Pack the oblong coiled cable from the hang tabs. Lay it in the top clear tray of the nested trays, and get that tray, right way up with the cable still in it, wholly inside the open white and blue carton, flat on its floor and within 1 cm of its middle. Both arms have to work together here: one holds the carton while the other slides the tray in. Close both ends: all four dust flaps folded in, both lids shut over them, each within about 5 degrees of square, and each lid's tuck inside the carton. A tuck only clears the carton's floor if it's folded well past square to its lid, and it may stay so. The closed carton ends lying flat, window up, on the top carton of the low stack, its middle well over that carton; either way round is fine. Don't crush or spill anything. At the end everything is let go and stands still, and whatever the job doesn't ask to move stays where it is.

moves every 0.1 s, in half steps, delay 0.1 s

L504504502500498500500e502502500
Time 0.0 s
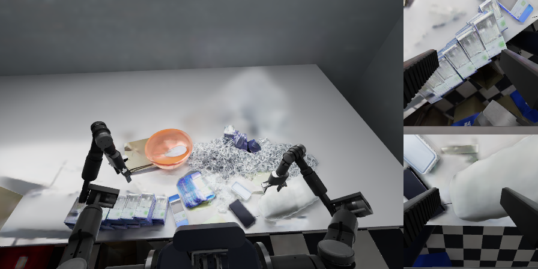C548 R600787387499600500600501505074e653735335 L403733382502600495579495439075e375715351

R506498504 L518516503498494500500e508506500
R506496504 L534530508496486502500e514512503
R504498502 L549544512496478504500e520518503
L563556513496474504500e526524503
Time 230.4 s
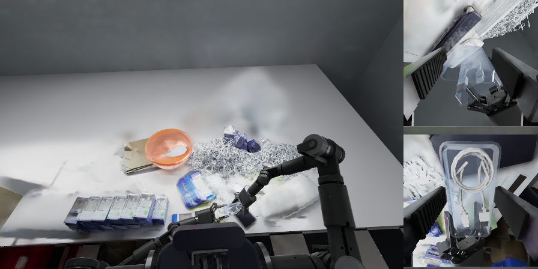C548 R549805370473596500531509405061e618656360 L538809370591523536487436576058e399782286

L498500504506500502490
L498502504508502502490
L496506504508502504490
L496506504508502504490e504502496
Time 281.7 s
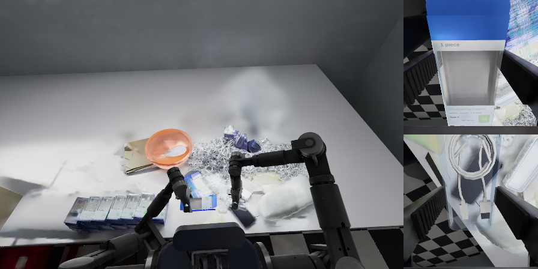C548 R548780367519598499528496596062e601655360 L484781365518598500503500600069e430756328

R469430479492460490500e455468486
R477448481494470492500e465476488
R487468487496482494500e478486491
R494488496498494498500e492494498
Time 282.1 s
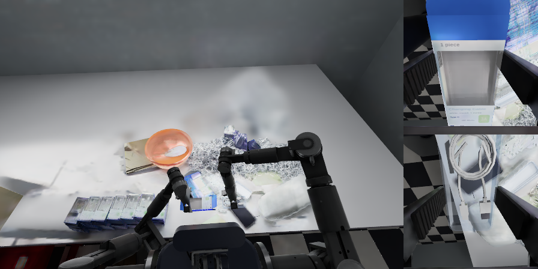C548 R544769363526597499505500600062e593650358 L484781365518598500503500600069e430756328

hold
hold
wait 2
R494500500
R490502500
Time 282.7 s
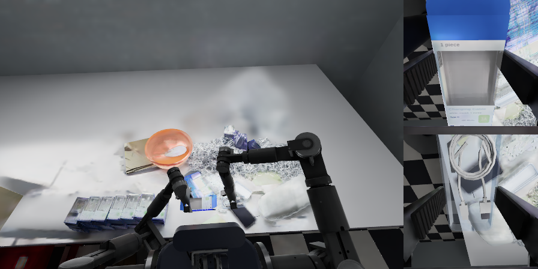C548 R543768363526597499504500600062e592649358 L484781365518598500503500600069e430756328

R490502500
R490500500
R492500500
R492502500500500502500e506514506
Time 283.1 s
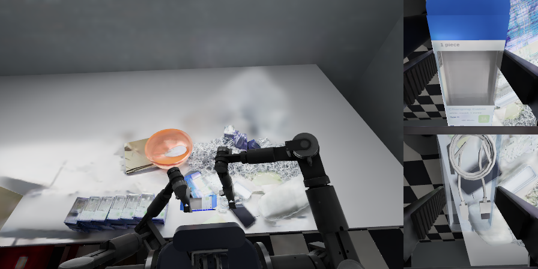C548 R541768364526597499504500600062e591650358 L484781365518598500503500600069e430756328

R492502500e508516508
R494502498
R496500500
R496500502
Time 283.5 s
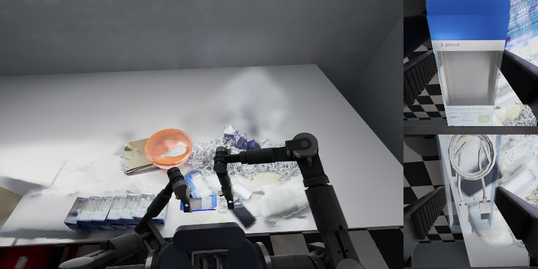C548 R540769363525597499504500600062e591652359 L484781365518598500503500600069e430756328

R494500500
R494502500
R496502500e506514506
R496500500e508514506
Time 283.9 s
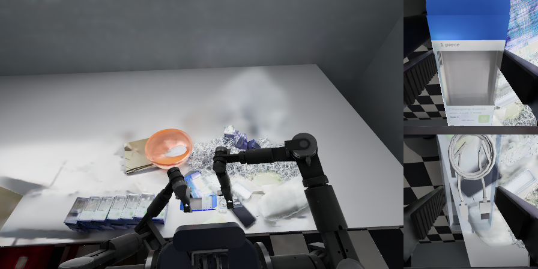C548 R539769364525597499504500600062e590652359 L484781365518598500503500600069e430756328

R492500498
R494500500
R496502500
R496502500500500502500
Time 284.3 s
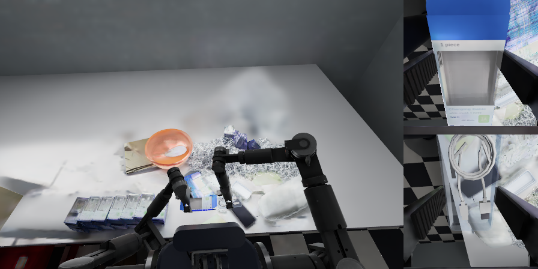C548 R538769364525597499504500600062e590654360 L484781365518598500503500600069e430756328

R494500500
R496500500
Re504512504
Re506512504
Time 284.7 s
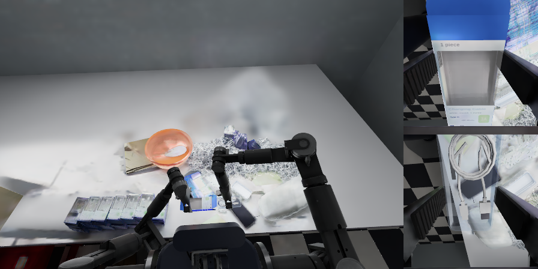C548 R537769364525597499504500600062e590654360 L484781365518598500503500600069e430756328

hold
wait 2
R496500500
R492498502
R492498502
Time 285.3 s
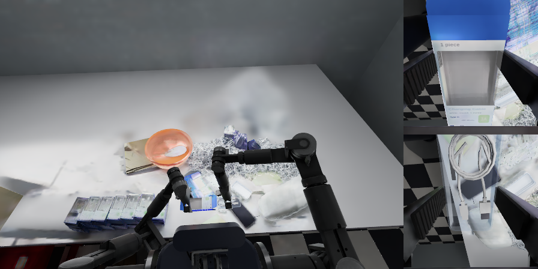C548 R536769364524597499504500600062e590656360 L484781365518598500503500600069e430756328

R492500500
R492500500
R494500502
R496500500e504516506
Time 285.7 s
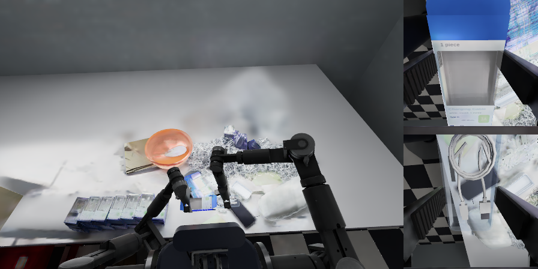C548 R535768364524597499504500600062e589656360 L484781365518598500503500600069e430756328

R496500500e504518506
R492502498
R494502498
R496500500
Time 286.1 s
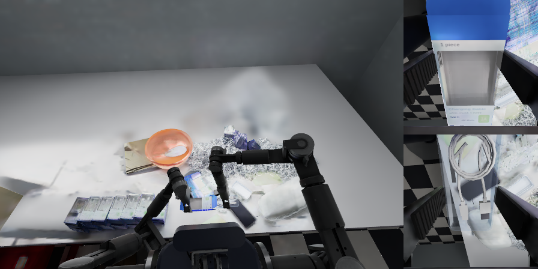C548 R534769364524597499504500600062e589658361 L484781365518598500503500600069e430756328

R496500500
R494500500
R494500500
R494502500e502516506
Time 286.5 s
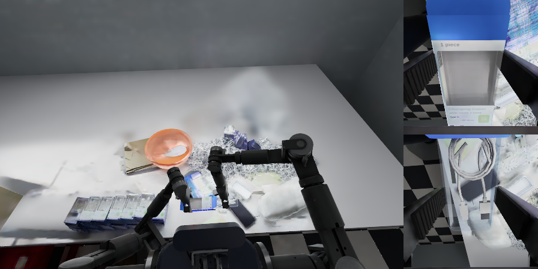C548 R533768364524597499504500600062e588659361 L484781365518598500503500600069e430756328

R496502500e502518506
R494502496
hold
hold
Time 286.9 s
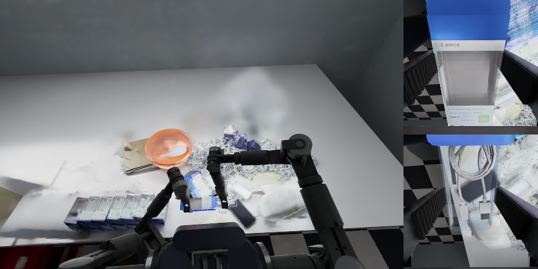C548 R532769364524597499504500600062e588661362 L484781365518598500503500600069e430756328

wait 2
R496500500
R494502502
R492502502
R494502500
R496502500
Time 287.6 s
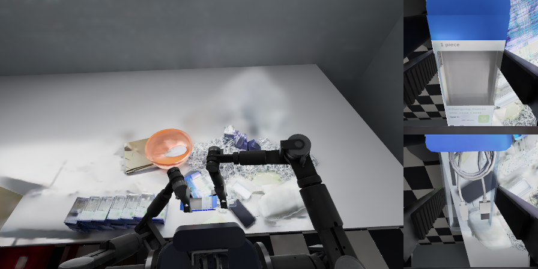C548 R531769364524597499504500600062e587661362 L484781365518598500503500600069e430756328

R496498500
R496496500e502514504
R496498500e504516506
R492502498
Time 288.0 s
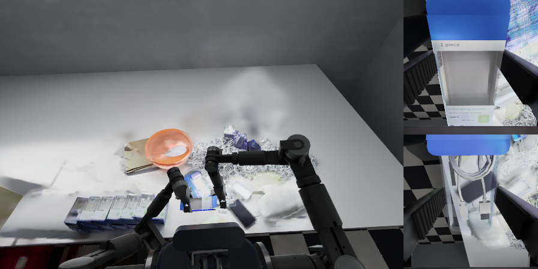C548 R530769364525597499504500600062e586662362 L484781365518598500503500600069e430756328

R494502500500498502500
hold
R498500500
R496502500
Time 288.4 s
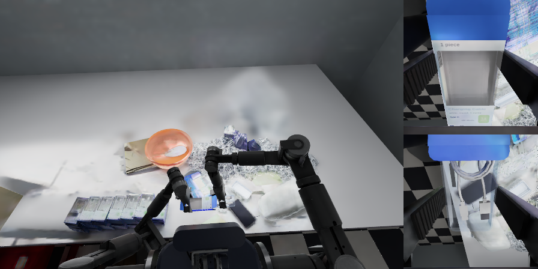C548 R529769364524597499504500600062e586664362 L484781365518598500503500600069e430756328

R496502500e504516504
R496502500500500502500e506516504
R496502498
hold
hold
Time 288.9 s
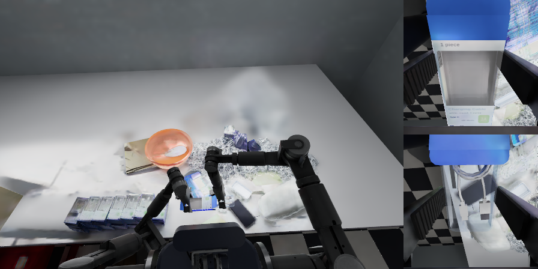C548 R529769364523597499504500600062e587665363 L484781365518598500503500600069e430756328

hold
R496504500500500502500
R492506502502500504500
R492506500
R494504500500500502500
